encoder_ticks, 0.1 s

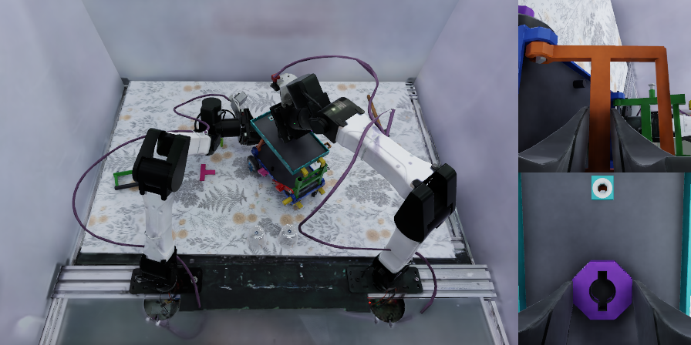R joints 38 97 94 -42 3 4, 361 -35 221, 59 38 -71, 54 -84 0, 42. L joints -17 123 72 34 62 -56, 415 15 119, 18 -97 -14, -28 -19 94, 14. Camera -194 36 937, 50 1 -86, 0 -100 -1
2478,3153,3116,1574,2082,2092,42,1860,3451,2862,2432,2758,1410,14

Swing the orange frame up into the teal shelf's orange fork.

2481,3154,3114,1575,2084,2094,0,1860,3451,2862,2432,2758,1410,0
